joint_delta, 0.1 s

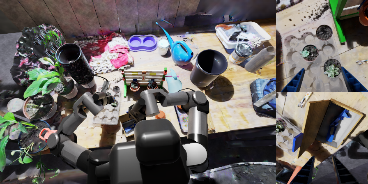R joints -82 -37 49 -121 -88 91 61, 245 62 181, -2 34 -94, -78 -59 -20, 35. L joints -40 60 -15 -125 62 91 57, 421 211 148, 48 -16 -87, -32 -95 0, 68. Camera 19 30 1137, 39 -2 -92, -9 -100 -2

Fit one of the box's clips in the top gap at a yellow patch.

R505560608485603508643499 L500500500500500500500501
